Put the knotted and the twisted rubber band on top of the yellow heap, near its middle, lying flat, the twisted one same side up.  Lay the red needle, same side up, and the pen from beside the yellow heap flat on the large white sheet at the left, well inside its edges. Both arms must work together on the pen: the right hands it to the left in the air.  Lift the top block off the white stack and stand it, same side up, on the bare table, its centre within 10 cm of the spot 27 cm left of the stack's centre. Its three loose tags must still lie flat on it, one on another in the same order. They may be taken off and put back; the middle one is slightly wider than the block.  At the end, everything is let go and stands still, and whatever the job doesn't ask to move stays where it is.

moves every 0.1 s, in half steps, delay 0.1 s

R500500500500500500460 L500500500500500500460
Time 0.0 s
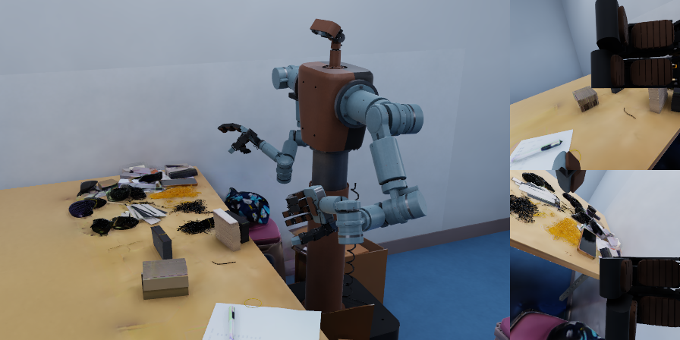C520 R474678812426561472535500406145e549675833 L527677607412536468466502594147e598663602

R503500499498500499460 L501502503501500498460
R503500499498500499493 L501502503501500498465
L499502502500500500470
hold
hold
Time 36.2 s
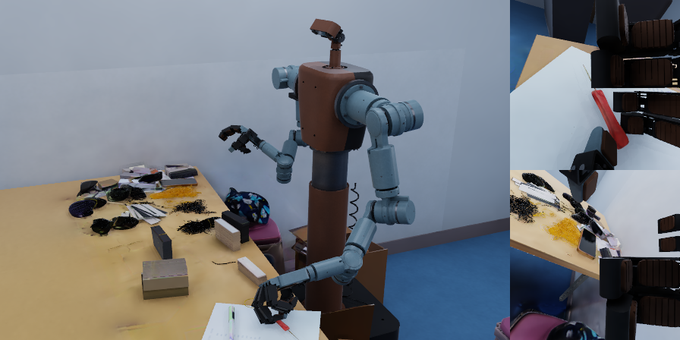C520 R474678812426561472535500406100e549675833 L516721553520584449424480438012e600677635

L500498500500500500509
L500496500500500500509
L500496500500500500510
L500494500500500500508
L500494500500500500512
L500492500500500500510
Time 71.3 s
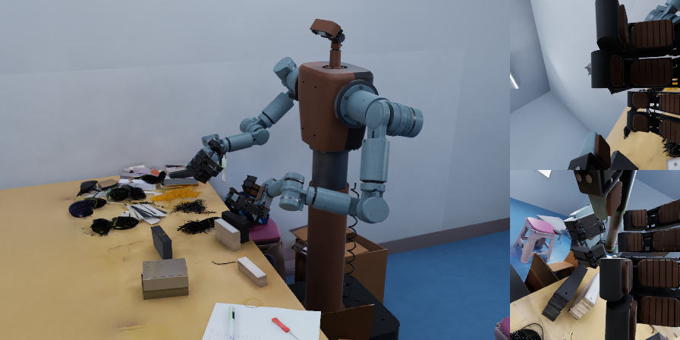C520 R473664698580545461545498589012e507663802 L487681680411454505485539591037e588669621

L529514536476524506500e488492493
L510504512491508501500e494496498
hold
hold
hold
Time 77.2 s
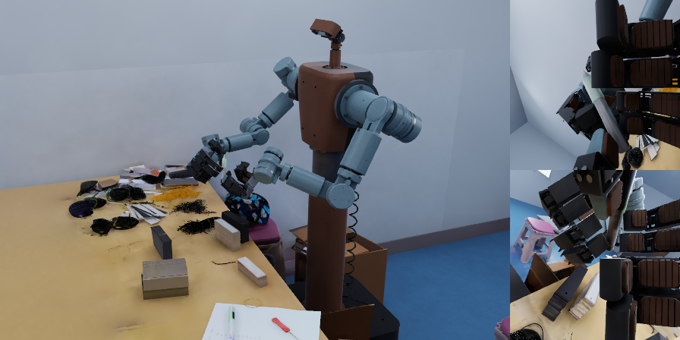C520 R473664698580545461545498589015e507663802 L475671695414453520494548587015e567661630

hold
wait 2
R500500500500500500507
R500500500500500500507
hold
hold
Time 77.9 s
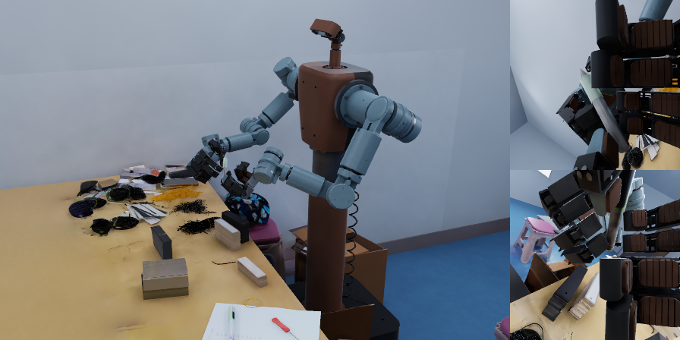C520 R473664698580545461545498589020e507663802 L475671695414453520494548587015e567661630

hold
hold
R500500500500500500509
R500500500500500500509
hold
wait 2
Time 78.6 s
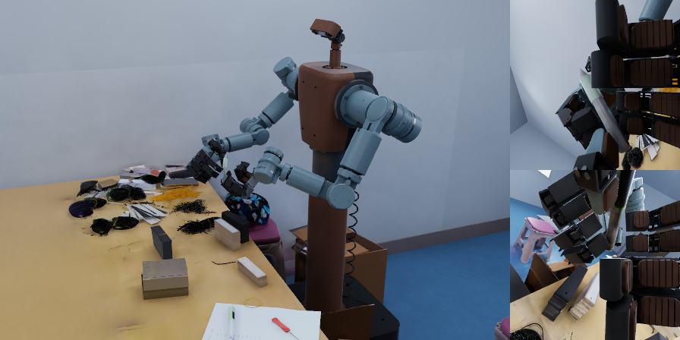C520 R473664698580545461545498589028e507663802 L475671695414453520494548587015e567661630

hold
R500500500500500500507
R500500500500500500507
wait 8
L500500500500500500495
L500500500500500500495
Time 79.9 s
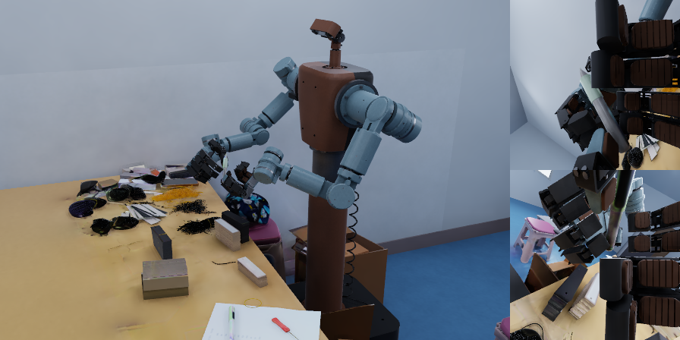C520 R473664698580545461545498589033e507663802 L475671695414453520494548587009e567661630

hold
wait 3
R497500501
R497500503
R492502504
R487502506
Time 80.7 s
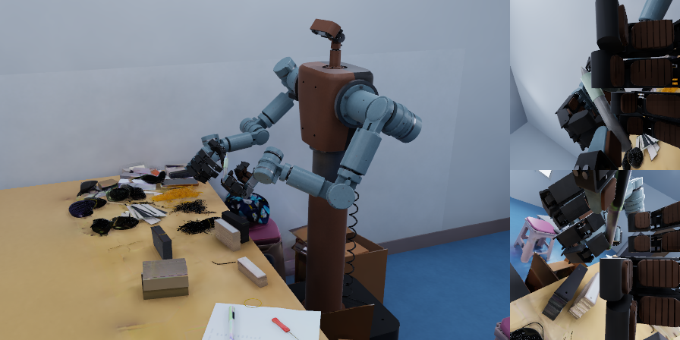C520 R473664698580545461545498589034e506663802 L475671695414453520494548587007e567661630

R482502508
R480504510
R481504510
R482502508
R490502505
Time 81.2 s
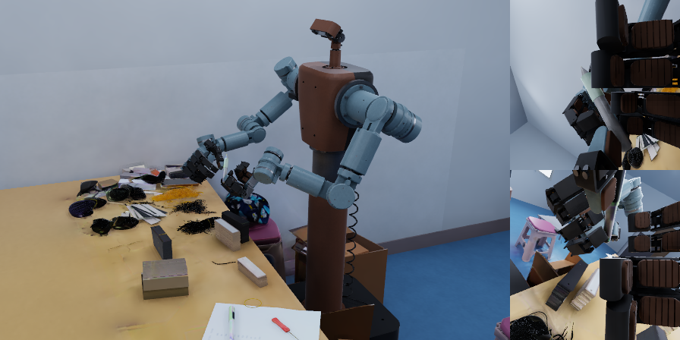C520 R469665700580545461545497589034e503660802 L475671695414453520494548587007e567661630

R490502505
R487502506
R487500506
R489502507
R489502507
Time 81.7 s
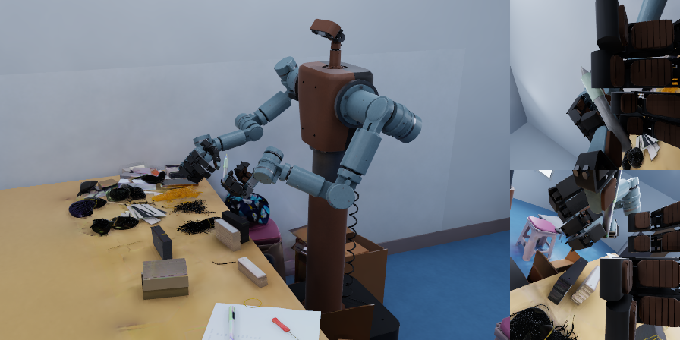C520 R465666702580545461545497589034e500658802 L475671695414453520494548587007e567661630

R490502505
R490502503
R492500504
R492500504
R494500504
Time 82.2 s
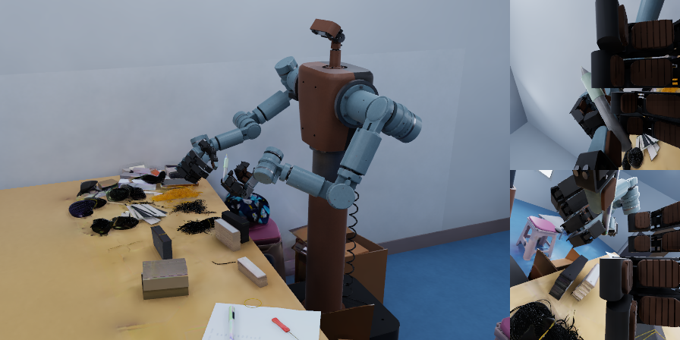C520 R463666703580545461545497589034e498656801 L475671695414453520494548587007e567661630

R495500502
R495502502
R495500502
R495500502
R495500502
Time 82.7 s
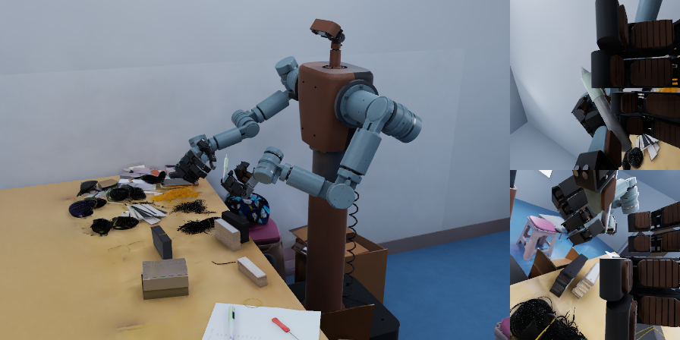C520 R462666703580545461545498589034e496654801 L475671695414453520494548587007e567661630

R495500502
R495500502
R495502502
R495502502
R497500503
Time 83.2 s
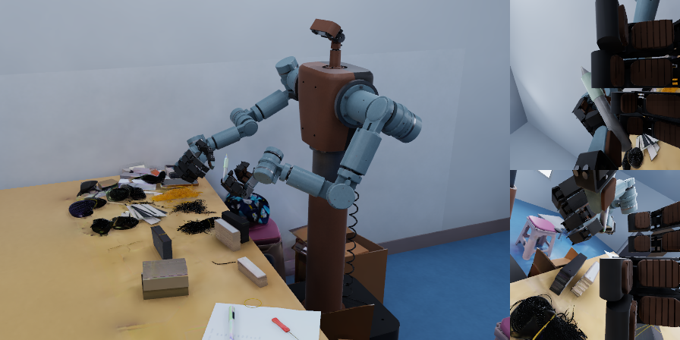C520 R460666704580545460545498589034e495652800 L475671695414453520494548587007e567661630

R497500503
R497500501
hold
hold
hold
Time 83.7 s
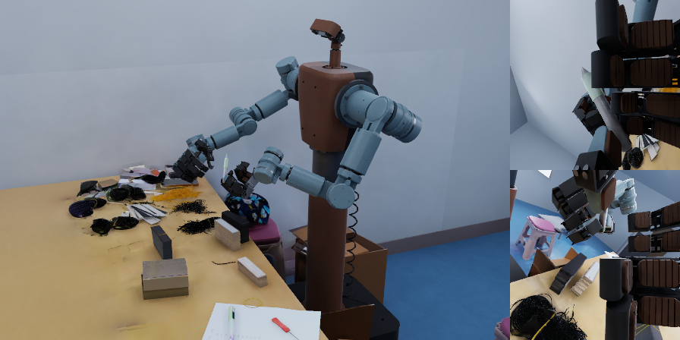C520 R460666704580545461545498589034e494651800 L475671695414453520494548587007e567661630

hold
R497502501e500500500
R493504502499504502500e500500500
R489508502501506504500e502500501
R482508504501508504500e499500502
R476514506502512507500e497498503
R469516508499516508500e497498503
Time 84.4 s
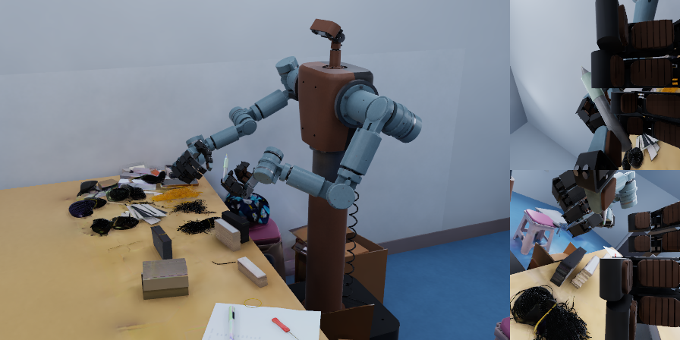C520 R456669705575550456551500586034e493651801 L475671695414453520494548587007e567661630

R467518509500516511500e494498506
R462522512502518511500e495500507
R459524515504520512500e495498507
R456526516504522512500e495498507
R455528518503524514500e494496506
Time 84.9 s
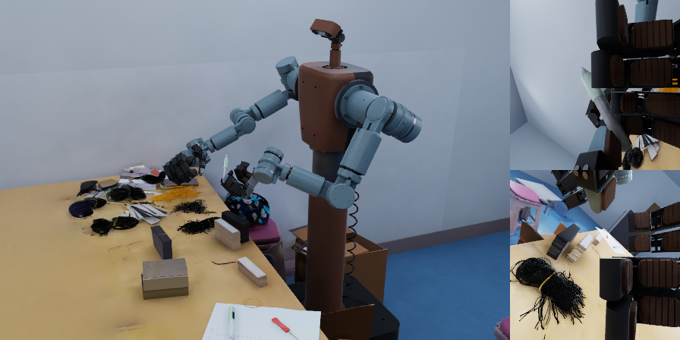C520 R446675708559559445565505575034e492650802 L475671695414453520494548587007e567661630

R455530520505524515500e493496508
R451532523508526513500e493496508
R453534524510526514500e493496508
R452534527512526515500e495496509
R453536530512526513500e494496511
